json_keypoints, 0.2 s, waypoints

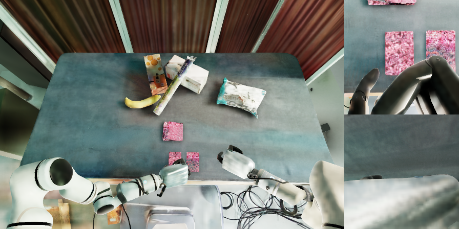R 357 -266 82, 40 -14 -91, 27 96 -3, 69, tips -24 83 138, -31 140 144, -30 81 87, -46 85 74, -65 86 72. L 317 -30 57, 42 -1 -91, -7 -100 -2, 69, tips 7 83 140, 19 141 147, 23 83 92, 38 90 76, 56 92 67. Camera 194 -30 854, 42 1 -91, -2 -100 -2
{"right": {"points": [309.2, -249.0, 190.8, 345.2, -308.5, 83.4, 369.2, -222.9, 80.8], "thumb": [-23.6, 83.1, 138.2], "index": [-30.9, 139.7, 144.4], "middle": [-30.5, 81.2, 87.3], "ring": [-45.9, 85.1, 74.1], "little": [-65.3, 85.6, 71.8]}, "left": {"points": [267.0, -29.4, 166.0, 314.0, -74.6, 55.8, 320.1, 14.4, 58.0], "thumb": [6.5, 83.2, 139.9], "index": [19.0, 141.2, 146.6], "middle": [23.4, 82.6, 92.1], "ring": [38.4, 90.0, 76.5], "little": [56.4, 91.7, 67.2]}}

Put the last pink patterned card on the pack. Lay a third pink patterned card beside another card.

{"right": {"points": [308.9, -249.0, 190.5, 344.0, -312.3, 83.2, 370.2, -219.0, 80.5], "thumb": [-23.5, 83.6, 137.9], "index": [-30.9, 139.2, 144.4]}, "left": {"points": [267.7, 31.0, 180.6, 314.9, -17.6, 70.4, 321.1, 78.8, 72.9], "thumb": [6.4, 83.7, 139.5], "index": [19.1, 140.5, 146.6]}}
